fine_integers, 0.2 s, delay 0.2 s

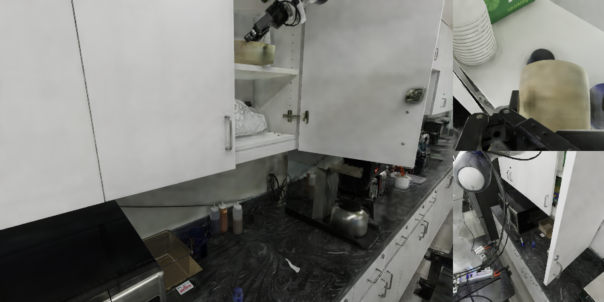R 780 -69 879, 53 58 -62, 73 -68 0, 88. Camera 147 513 685, 77 -59 -23, -61 -79 -2
77955,-6875,87919,-23355,-10158,-11332,8820

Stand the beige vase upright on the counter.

74275,-9544,85006,-25437,-9521,-9875,8816
